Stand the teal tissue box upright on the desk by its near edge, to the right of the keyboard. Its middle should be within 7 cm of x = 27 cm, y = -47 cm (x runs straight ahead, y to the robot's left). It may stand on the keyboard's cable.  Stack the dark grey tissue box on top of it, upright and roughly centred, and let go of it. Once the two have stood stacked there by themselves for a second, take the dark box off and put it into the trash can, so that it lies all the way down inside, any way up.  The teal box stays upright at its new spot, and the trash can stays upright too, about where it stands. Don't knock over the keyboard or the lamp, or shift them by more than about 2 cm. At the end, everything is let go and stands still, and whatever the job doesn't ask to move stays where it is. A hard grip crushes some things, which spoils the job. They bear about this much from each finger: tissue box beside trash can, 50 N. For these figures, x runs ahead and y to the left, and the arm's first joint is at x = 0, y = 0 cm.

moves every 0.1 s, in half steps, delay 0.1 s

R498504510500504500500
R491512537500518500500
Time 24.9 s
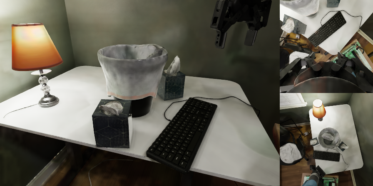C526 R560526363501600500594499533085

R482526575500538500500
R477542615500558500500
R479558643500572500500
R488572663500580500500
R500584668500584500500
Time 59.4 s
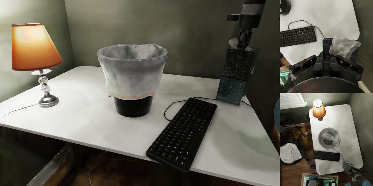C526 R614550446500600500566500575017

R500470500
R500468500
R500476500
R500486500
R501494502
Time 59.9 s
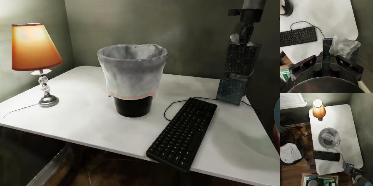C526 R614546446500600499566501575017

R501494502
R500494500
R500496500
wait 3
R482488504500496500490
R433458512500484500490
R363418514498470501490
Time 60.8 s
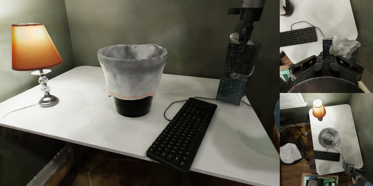C526 R612543447500600500565500576017

R300384503496456502490
R262364477495450503490
R251360445495448503490
R267370419496450502490
R314394415496458502490
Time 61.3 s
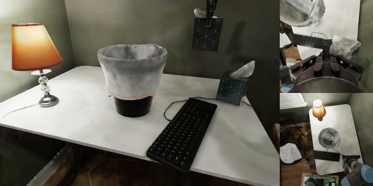C526 R566515442499600497535503594017

R381434435496472502490
R447474467497488499490
R485500492
R498506501
R498506501
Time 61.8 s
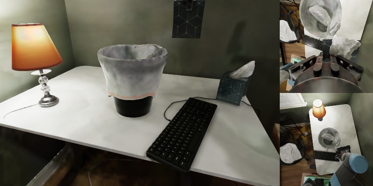C526 R546503432500600496520504598017

R498506501
R498506501
R498504501
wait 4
R478500499498496501490
R422498499498486501490
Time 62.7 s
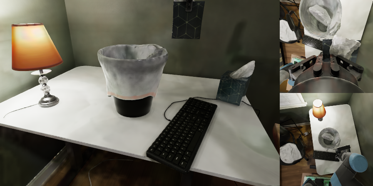C526 R546504432500600496519504598017

R348498492496472502490
R292502476496462502490
R275512454494458501490
R297518441496462500490
R361518448496474500490
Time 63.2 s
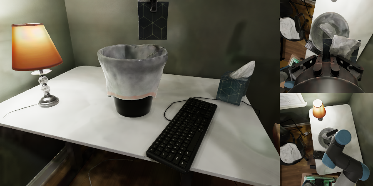C526 R508505427500600493496507600017

R436510473498488501490
R486502493
hold
R501496502
hold
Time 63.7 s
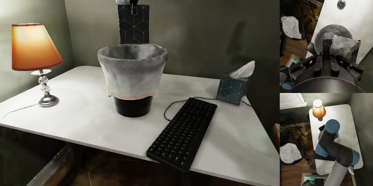C526 R496507422501600491487509599017

hold
R498514505
R492556511
R484614518
R484666517
R489696510
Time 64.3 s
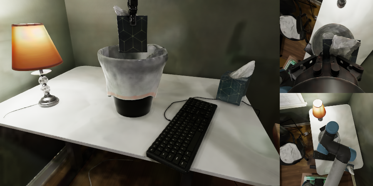C526 R494520424501600491487509599017

R501704497
R509690487
R515656480
R513604481
R508548489
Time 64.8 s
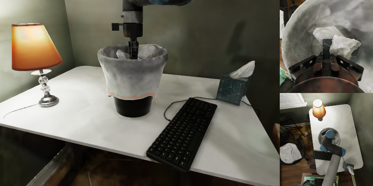C526 R495560422501600491487509599017

R502514495
hold
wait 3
R500510500
R500518500
R500524500
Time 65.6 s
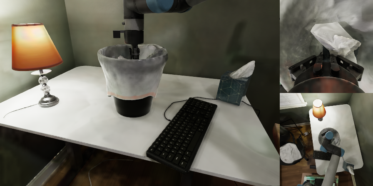C526 R495564422501600491487509599017

R500522500
R500522500
R499522498499500498490
R499516498
R500516500
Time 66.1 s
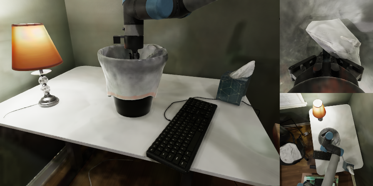C526 R495569421501600491487509599017

R501514502
R500514500
R500510500
R500510500
R501508502
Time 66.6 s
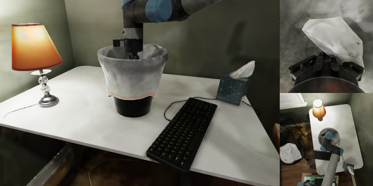C526 R495571421501600491487509599017

R500506500
R500504500500500500531
R500502500502500499531
R503502501502500499531
R503502501500500500521
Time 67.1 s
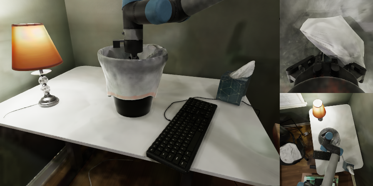C526 R495572421502600491487509599033

R502500499500500500508
R500498500
hold
hold
hold
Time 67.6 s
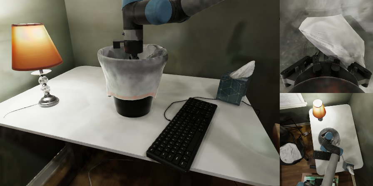C526 R495572421502600491487509599048

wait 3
R500488500
R500476500
R500468500
R498466501
R498478501
R499488503
R500496500
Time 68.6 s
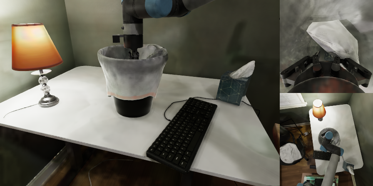C526 R495567421502600491487509599048

R500496500
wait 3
R498472505
R492410515
R489334523505500502500
R493284519508500503500
R504286509508500503500
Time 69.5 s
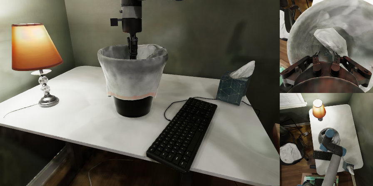C526 R494548424501600493487507599048

R508344498
R505424497
R502482499
hold
hold
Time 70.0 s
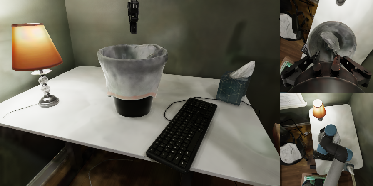C526 R495523424500600495487505599048

hold
hold
hold
hold
hold
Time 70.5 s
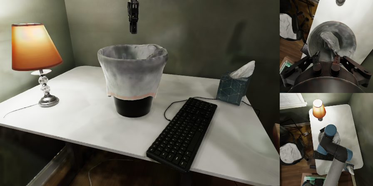C526 R495523424500600495487505599048

hold
hold
hold
hold
hold
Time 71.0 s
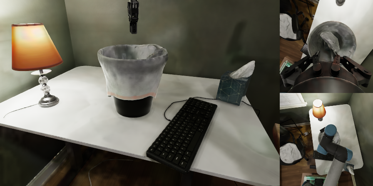C526 R495523424500600495487505599048

done
